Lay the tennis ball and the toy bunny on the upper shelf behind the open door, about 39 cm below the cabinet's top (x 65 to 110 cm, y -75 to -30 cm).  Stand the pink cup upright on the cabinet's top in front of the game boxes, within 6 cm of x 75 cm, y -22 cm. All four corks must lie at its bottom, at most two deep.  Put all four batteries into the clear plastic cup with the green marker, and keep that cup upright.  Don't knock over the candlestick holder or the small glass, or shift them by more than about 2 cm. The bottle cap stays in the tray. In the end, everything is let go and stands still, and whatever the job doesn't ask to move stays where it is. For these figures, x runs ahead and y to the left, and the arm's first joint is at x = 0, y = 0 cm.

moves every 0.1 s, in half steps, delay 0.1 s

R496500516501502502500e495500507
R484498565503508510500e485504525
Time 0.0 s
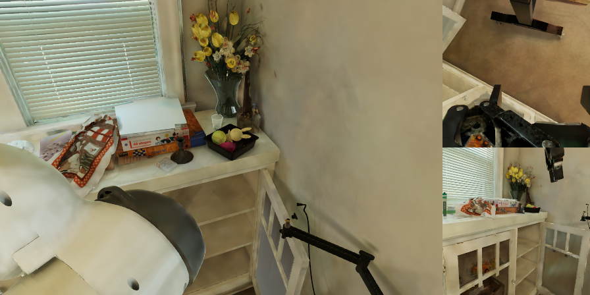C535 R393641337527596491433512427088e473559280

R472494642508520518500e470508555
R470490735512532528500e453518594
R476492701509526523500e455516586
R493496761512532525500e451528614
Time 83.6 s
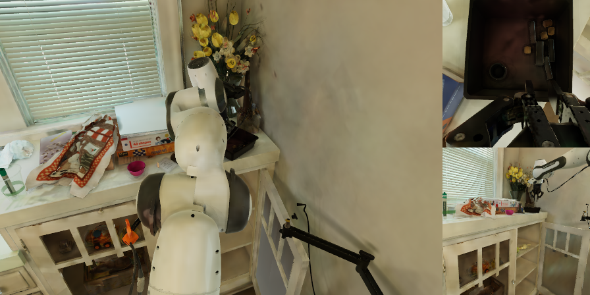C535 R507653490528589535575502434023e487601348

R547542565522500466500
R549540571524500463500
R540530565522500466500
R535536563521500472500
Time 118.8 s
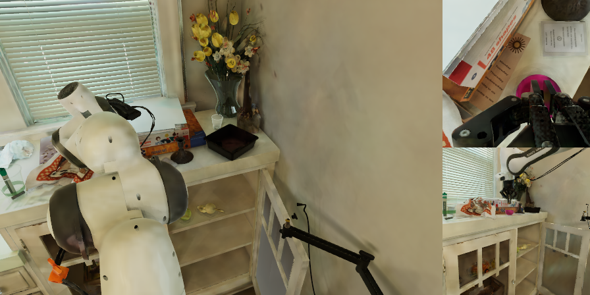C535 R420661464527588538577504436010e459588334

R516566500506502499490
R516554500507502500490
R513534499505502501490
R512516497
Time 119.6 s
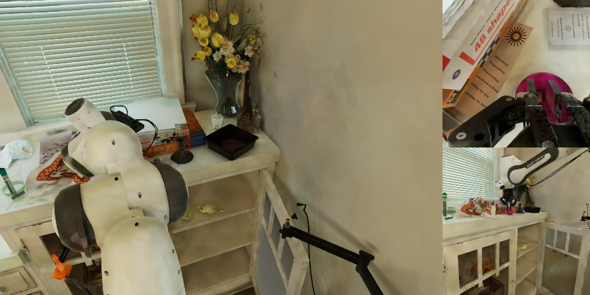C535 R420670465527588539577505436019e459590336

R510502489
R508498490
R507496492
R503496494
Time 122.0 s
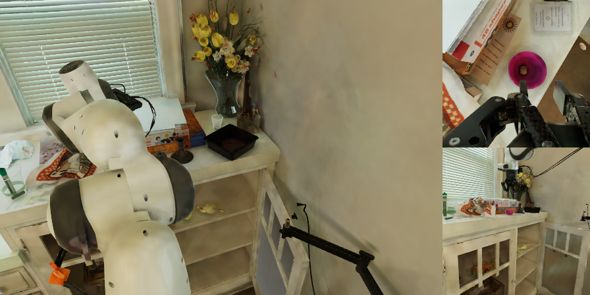C535 R418647455517595528577506436036e463583330

hold
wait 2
R532502519e508506509
R618504570500504500500e530522531
R738506630501506502500e565544559
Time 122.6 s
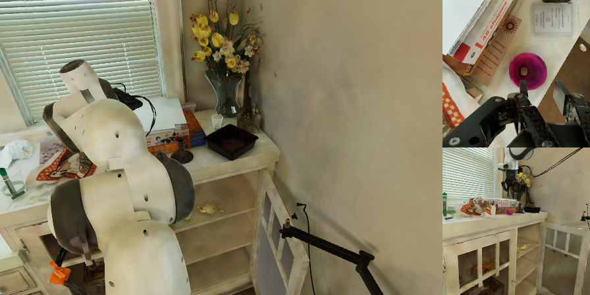C535 R421647457517595528576505436036e465584332

R712506617e557542555
R786512636504506502500e582560568
R687510594505502501500e553548548
R741508600509502499500e572560553
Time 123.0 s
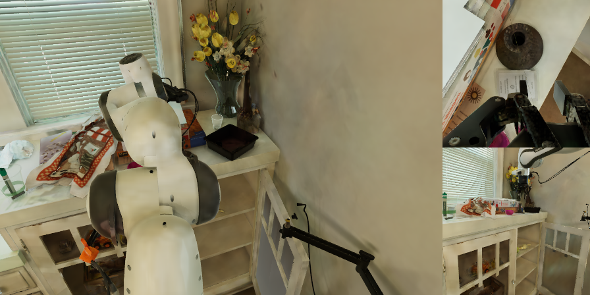C535 R463648474518595526573504432036e475589339

R766506590512500497500e581564548
R703500569511500498500e561550536
R662500551511500498500e548544527
R571498535508498498500e520530518
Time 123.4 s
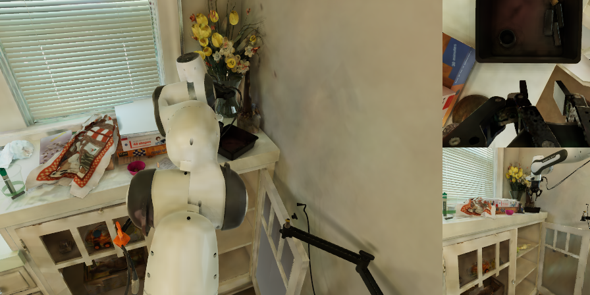C535 R499650482519594527572505431036e485595344

R516494528508498498500
R490494522506498499500
R487494517506498499500
R492494514
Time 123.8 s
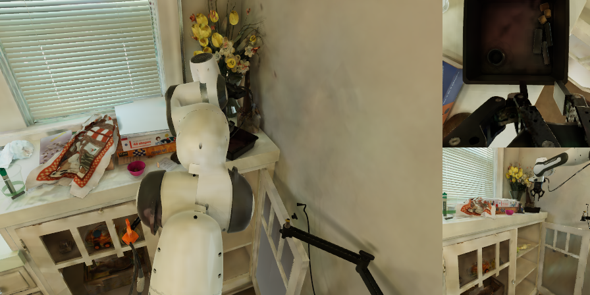C535 R502649484519594528573506431036e488598345

R496496514
R500496512
R501498509
R503500505
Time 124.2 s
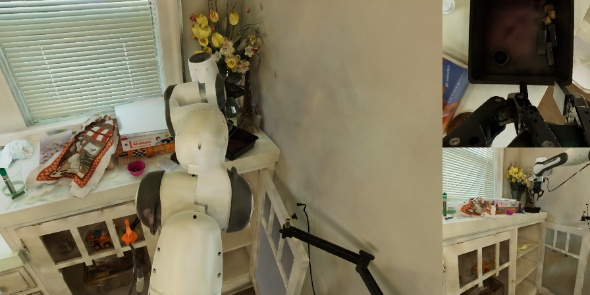C535 R501649485519593530573507432036e487598345

hold
hold
hold
hold
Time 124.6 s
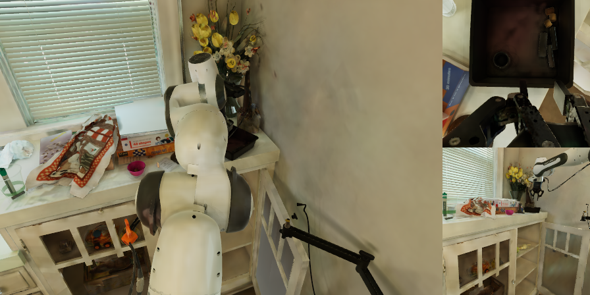C535 R501649486519593531573507432036e487598346

hold
R514514513504504486493
R530528524507508473493
R543544535511512459495
R548554542514516452500
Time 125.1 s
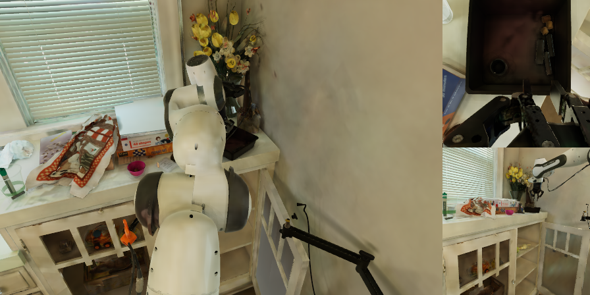C535 R505651488529590533572502431028e485600347

R551556544515518450500
R554554545517518450500
R557556546517516453500
R558560547518516455500
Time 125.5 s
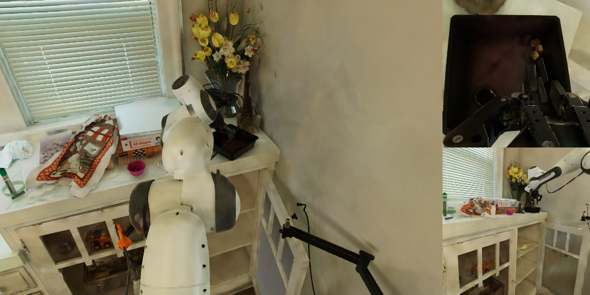C535 R511660494553578535566489425028e481608351

R546544538514512469500
R537550532511508480500
R531554526509506488500
R529534518507504492500
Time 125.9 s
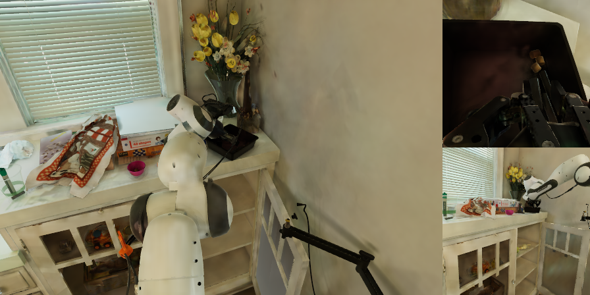C535 R516670498563569535561484423028e479619355

R523518512506504494500
R518502508507504496500
R517492506505504497500
R518492503505504497500
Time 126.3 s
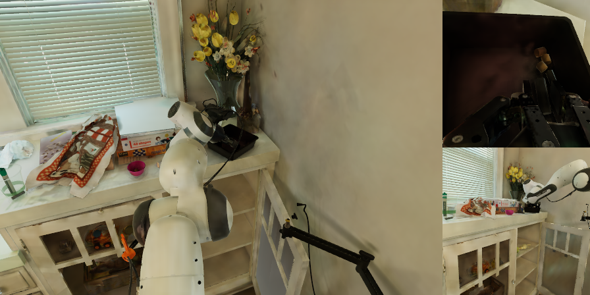C535 R516673499564568536561483422028e479623356

R517496502
R516510500
R513522499
R507524500
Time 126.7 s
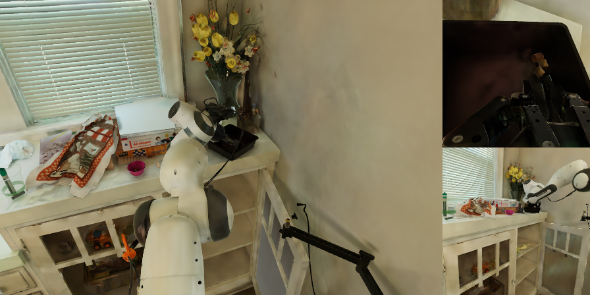C535 R518673499566566536559484421028e479623356

R503522501
R501516502
R501510502
R501508502
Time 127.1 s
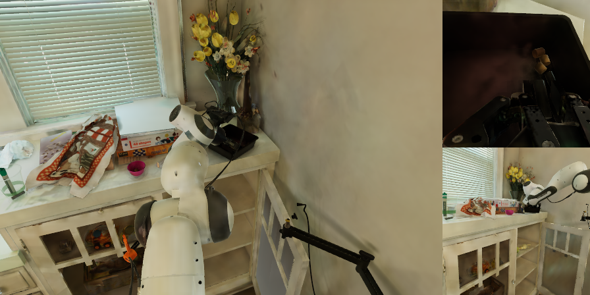C535 R518676499566566536559484421028e479625356

R501508502
R501506502501498502472
R501504502501498502472
R502504499501500502475
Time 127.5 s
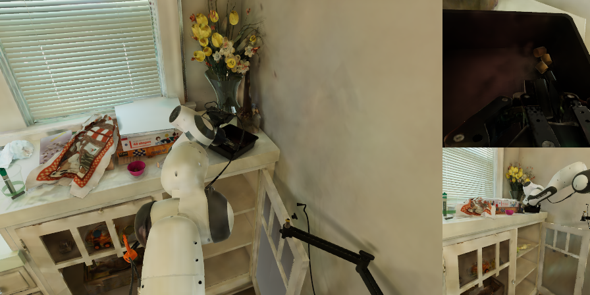C535 R518676499566566536559484421015e479625356

R502504499500500500485
R501504497500500500486
R501504497498500501486
R501504497498500501486
